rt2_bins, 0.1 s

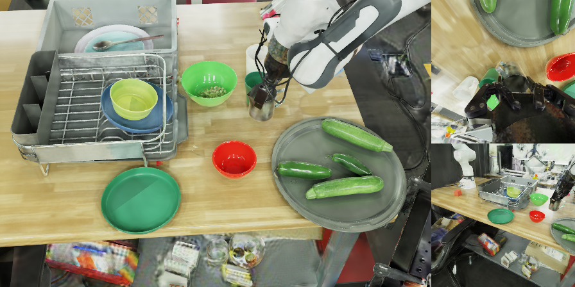R 612 -132 107, 22 -1 -98, -3 100 -1, 69. Camera 285 673 941, 33 -56 -76, -86 -51 0

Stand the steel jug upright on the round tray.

0 128 128 128 128 128 128 174
